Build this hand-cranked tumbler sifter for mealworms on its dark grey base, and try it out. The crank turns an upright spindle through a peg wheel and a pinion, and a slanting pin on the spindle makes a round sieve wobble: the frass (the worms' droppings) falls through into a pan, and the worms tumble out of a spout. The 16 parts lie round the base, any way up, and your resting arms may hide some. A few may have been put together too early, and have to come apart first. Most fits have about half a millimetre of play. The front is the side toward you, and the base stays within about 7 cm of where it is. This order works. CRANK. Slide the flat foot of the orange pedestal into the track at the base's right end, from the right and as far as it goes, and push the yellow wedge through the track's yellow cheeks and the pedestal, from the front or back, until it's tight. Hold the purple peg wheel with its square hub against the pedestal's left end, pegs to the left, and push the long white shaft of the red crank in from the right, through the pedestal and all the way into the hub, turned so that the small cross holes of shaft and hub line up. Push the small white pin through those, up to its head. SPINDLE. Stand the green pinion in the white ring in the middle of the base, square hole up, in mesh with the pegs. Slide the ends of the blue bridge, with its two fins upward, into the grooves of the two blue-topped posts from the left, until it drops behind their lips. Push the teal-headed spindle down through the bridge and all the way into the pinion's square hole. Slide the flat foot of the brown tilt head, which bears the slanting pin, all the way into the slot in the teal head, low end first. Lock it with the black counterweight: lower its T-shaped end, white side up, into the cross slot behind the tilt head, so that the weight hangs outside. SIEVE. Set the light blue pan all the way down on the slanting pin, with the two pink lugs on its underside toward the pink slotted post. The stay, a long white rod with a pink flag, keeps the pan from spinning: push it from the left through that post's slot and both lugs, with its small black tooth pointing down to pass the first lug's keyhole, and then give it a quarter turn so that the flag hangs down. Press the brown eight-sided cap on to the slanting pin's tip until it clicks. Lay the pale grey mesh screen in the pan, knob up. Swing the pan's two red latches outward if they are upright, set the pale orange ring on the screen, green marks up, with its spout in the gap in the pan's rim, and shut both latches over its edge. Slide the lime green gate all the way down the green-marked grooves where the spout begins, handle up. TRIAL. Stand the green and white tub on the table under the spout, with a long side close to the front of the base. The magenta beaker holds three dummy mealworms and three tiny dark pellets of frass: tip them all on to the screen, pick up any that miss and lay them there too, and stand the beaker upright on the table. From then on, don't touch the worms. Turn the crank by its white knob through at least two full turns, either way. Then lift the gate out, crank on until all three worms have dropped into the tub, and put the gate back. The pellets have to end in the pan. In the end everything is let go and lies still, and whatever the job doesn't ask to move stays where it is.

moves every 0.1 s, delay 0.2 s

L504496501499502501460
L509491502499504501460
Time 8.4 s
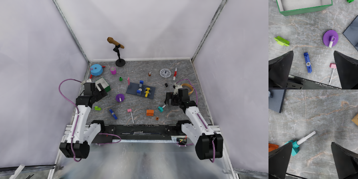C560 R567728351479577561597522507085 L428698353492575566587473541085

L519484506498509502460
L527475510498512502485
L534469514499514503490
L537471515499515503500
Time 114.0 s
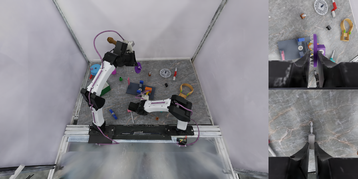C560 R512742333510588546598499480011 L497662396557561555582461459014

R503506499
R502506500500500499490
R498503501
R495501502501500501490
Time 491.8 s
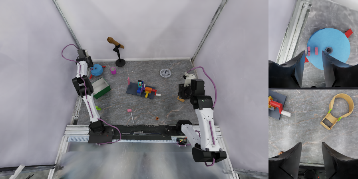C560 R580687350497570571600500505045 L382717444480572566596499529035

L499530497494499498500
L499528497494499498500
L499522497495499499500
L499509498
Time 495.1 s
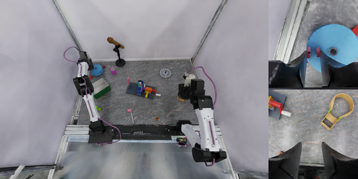C560 R580688350497570571600500505042 L382725443481576562595500530025

R484495487506487497500 L511464496502502497490
R488496490505489497500 L511464496502502497490
R488498490506487496500 L517453493502502496490
R487502490506485495500 L523445492504502494490
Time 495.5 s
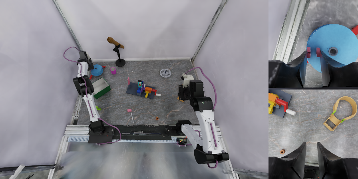C560 R576685348491567574599499513025 L383724442481578560595499531025

R487504491505485495500 L525444491504503493490
R486504490506484495500 L531444485504503491490
R487505492507484494500 L537448480502503489490
R486506493507483494500 L541456476500503488490
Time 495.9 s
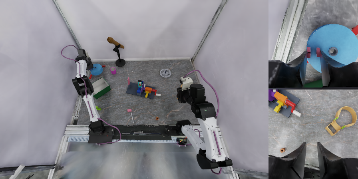C560 R572681345484560578597495524025 L385716439483580558595497532025

R486505494509483494500 L544461474499504487490
R487502497510484495500 L546466472498504486490
R486501498511484495500 L547470470497504485490
R489501501509488496500 L539477476497503487490
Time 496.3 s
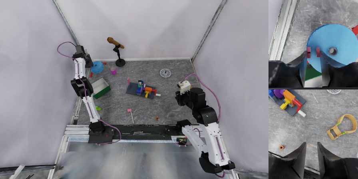C560 R568680342474555579592489537025 L392703433490580559594489531025

R488501502510488496500 L540477475497503487490
R488500502511488496500 L541477474497503486490
R488499502512486495500 L545475470496503485490
R491499503511489496500 L540477474497504487490
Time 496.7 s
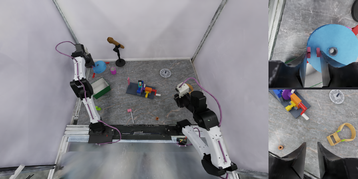C560 R564679341466549580587483547025 L400696427497582557593481531025

R490498505511489496500 L542477473497504486490
R488498505512488496500 L544479471497504486490
R485497505514487495500 L547480467495504484490
R487497505512489496500 L541482472496503486490
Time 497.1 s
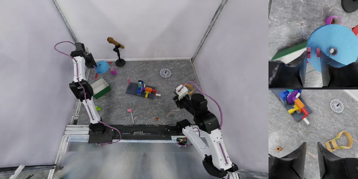C560 R561677340459543581581476553025 L408690420505583555591474531025

R487496507513489496500 L543481472496504486490
R489495509514491496500 L543483469495503485490
R487495510516490496500 L547483465493504484490
R489496508514491497500 L542485470494504485490
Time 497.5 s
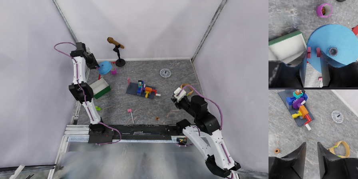C560 R557674340451536579574469560025 L416685413513584553589467532025

R486494509514491497500 L543485469494504485490
R484493510515490497500 L544486467493504484490
R481493510517489497500 L548487462491504483490
R486495510515492498500 L542487468493504484490
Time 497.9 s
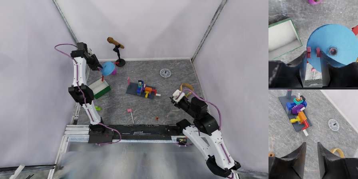C560 R553672341445528579568461562025 L425681406521585549586460533025

R485493510516492498500 L543488467492504484490
R483492510517492499500 L544488465491504483490
R479492510518490498500 L548489462490504482490
R483494509515492498500 L542491467491504484490
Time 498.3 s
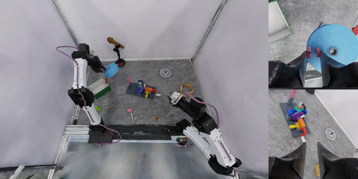C560 R549670343439520577562453562025 L434677398529585545582454534025

R482494511516493499500 L543491466490504483490
R479495511516492499500 L543491465489504483490
R473500511516490498500 L547492461487504481490
R479500510513492498500 L541493466488504484490
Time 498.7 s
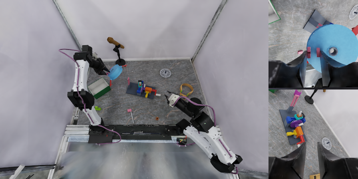C560 R544667344433512573557445561025 L443675390538584539577448536025

R478500509515492499500 L542492465488504483490
R476501507516491499500 L543493464487504483490
R472502505518490500500 L547495459484505481490
R478501504515492500500 L540494467487505484490
